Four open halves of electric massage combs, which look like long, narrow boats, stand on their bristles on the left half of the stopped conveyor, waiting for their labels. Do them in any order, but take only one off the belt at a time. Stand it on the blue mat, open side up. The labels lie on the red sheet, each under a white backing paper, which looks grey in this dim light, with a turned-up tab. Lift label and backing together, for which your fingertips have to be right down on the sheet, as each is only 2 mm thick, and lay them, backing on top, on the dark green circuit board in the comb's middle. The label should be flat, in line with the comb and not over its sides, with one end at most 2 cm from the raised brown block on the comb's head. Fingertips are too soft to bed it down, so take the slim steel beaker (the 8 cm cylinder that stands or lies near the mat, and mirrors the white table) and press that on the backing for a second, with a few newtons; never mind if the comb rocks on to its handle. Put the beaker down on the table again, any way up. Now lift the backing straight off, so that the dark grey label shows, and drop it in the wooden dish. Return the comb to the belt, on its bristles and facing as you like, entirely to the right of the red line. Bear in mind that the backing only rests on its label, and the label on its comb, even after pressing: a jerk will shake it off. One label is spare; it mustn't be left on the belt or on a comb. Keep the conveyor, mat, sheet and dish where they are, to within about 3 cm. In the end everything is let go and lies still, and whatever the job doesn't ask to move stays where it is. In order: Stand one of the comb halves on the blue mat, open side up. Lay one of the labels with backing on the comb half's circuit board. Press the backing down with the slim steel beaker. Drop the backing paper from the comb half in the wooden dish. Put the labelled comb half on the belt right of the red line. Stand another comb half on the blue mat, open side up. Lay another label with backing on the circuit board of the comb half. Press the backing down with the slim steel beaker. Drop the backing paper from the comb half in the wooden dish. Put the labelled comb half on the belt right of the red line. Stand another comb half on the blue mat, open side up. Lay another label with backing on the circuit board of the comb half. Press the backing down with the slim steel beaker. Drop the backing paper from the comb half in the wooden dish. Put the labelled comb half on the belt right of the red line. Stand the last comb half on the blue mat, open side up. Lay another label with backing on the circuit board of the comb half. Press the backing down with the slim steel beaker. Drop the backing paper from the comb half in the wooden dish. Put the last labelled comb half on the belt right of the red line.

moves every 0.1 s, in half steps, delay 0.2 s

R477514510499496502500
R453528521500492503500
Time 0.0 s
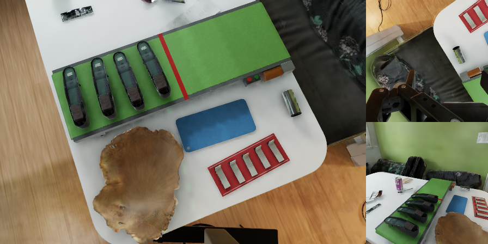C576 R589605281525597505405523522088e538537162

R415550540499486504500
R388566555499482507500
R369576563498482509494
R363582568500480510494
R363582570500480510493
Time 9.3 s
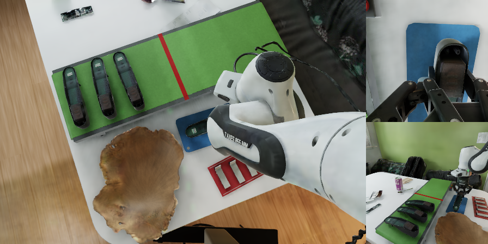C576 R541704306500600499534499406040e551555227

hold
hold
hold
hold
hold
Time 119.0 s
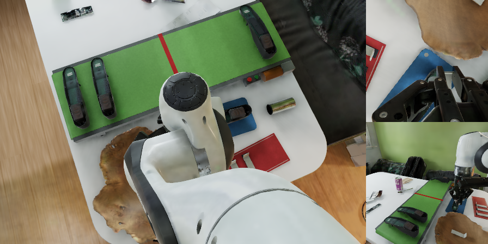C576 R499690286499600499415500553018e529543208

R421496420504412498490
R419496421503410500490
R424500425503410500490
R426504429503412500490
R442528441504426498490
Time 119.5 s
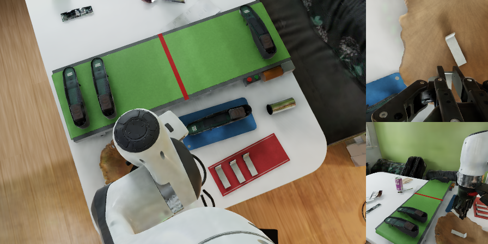C576 R481690270499600499400499502018e526542204

R453548453502442497490
R474564472501462498490
R486576489501478498490
R494560501500486500490
R498540506498490499490
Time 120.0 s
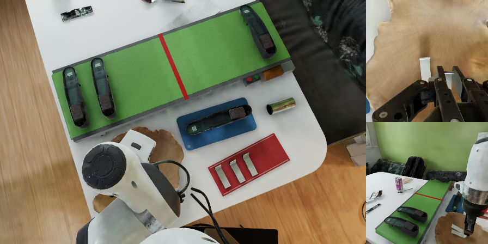C576 R471695260500600500406500467018e522543204

R498522509501494498490
R494508513501494498490
R496504515501494498490
R496504512501494498490
R497506510501494498490
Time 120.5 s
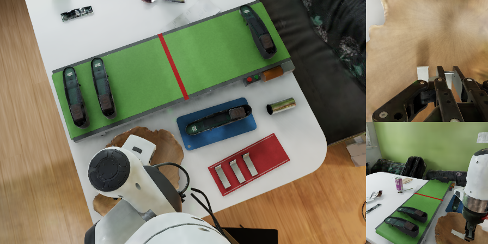C576 R471701259499600499407499464018e520546209

R498506506
R499506502
hold
hold
hold
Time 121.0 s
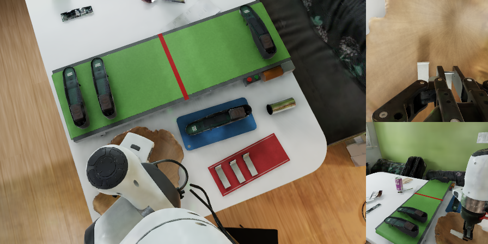C576 R471702260500600500408500462018e519546209

hold
R500496500500500500522
R500496500500500500522
R500496500500500500522
R501496498500500500514
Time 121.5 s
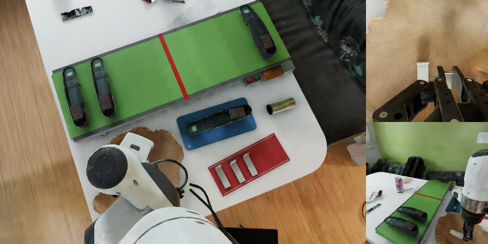C576 R470702260500600500408500462022e519546210

R503478500500500500505
R503460500
R521436512500490500500
R541418522498478499500
R578426543498458499508
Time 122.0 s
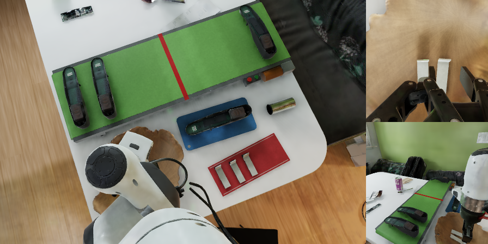C576 R470700261500600500408500460040e520546209

R608442560498442499508
R628462567497432500512
R636478569497426500506
R635484571497424500510
R630484572497422500505
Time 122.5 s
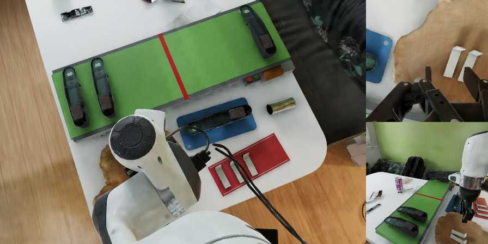C576 R486690273501600500426501433051e527542203

R623480574497422500510
R619480578498422503505
R618482580498422503510
R618486583496422502505
R617492584496422502511
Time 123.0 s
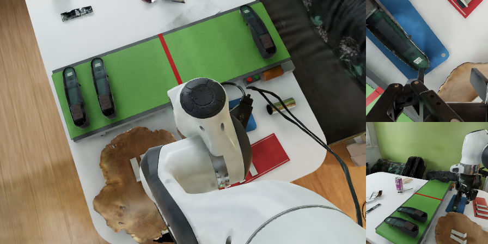C576 R512687288501600501469501405065e534542206

R616496586496422502507
R604514582496428502510
R593528576495434503500
R558548553495456503500
R531562535496476502500
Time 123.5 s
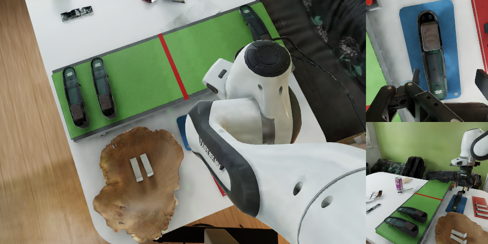C576 R535684303502600501518501402078e540544211

R508550519498488503500
R497534513
R497514513
R497504513
R497500510
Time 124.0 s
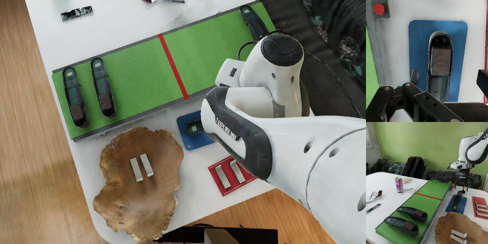C576 R541692307501600498533498406080e542549220

R498502509
R498502506
R499504504
R499504502
hold
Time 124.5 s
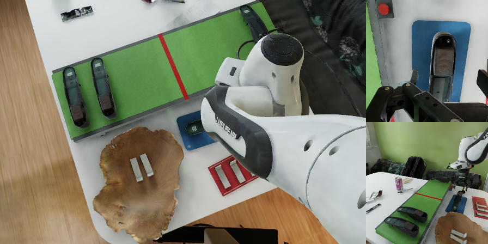C576 R541692308500600500533499406080e543549220

hold
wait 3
R500514500
R502530501
R502550501
R503566500
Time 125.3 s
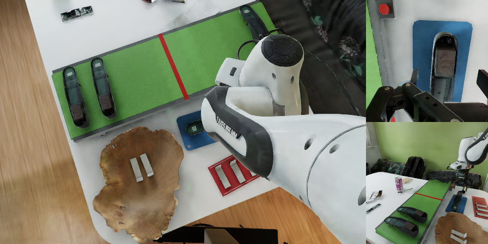C576 R541693308500600500533500406080e543550221

R504568501
R506564502
R508542503500502497490
R508522506500502497490
R508506506500502497482
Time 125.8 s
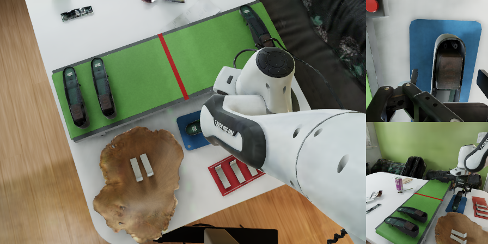C576 R540704308499600500533500406079e544554227

R508498503500502497490
R509496502500502497460
R508498499500502497460
R507498498500502497460
R502498497500502497460
